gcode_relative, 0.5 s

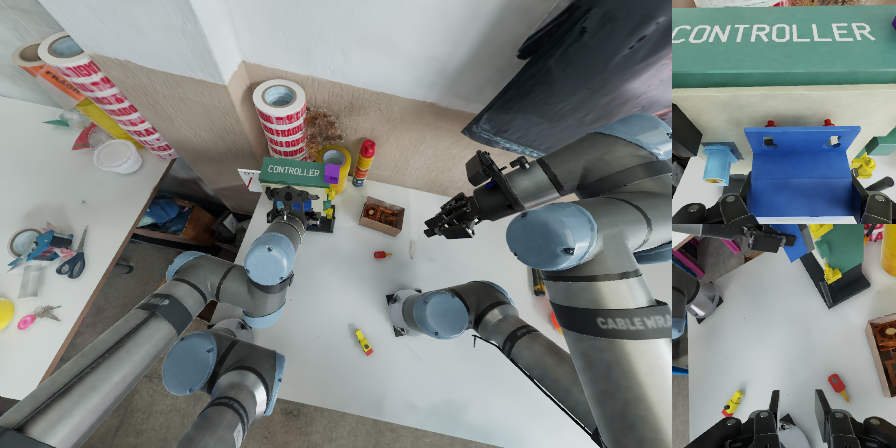R 203 -281 327, -3 55 -84, 76 -53 -37, 33. L 348 34 204, 65 -15 -74, -22 -98 0, 72. Camera 69 6 762, 37 -13 -92, -15 -99 7

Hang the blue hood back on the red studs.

T1 G91 G1 X0.0 Y0.0 Z0.0 A0.0 B0.0 C0.0 S33.2
T2 G91 G1 X4.6 Y-0.4 Z0.1 A0.0 B0.0 C0.0 S32.5
